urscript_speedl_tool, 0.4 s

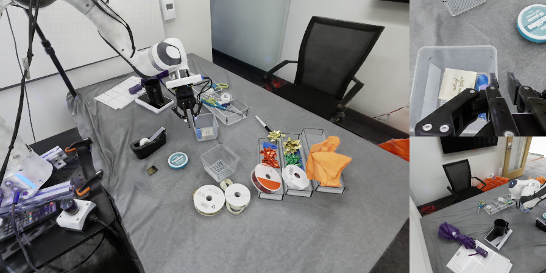R -89 547 678, 18 76 -62, -98 9 -18, 18. Camera 620, -4 67 74, 100 6 0

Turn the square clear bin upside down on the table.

speedl(in_tool([0.000, -0.001, 0.001, 0.01, 0.00, 0.00]), a=5)
rq_move(254)
